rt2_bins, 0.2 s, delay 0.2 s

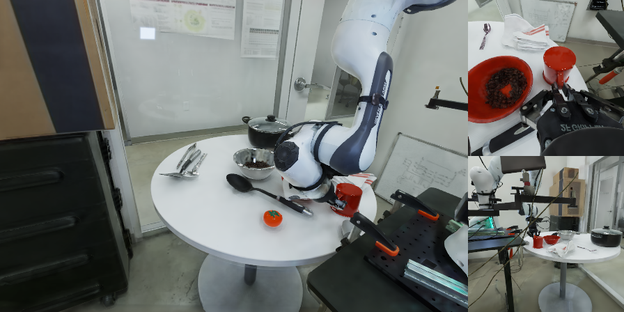R 337 -56 49, -5 -73 -68, -100 3 4, 14. Camera 33 550 506, 74 -50 -45, -55 -83 3

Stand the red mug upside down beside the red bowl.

0 128 128 128 128 129 128 255
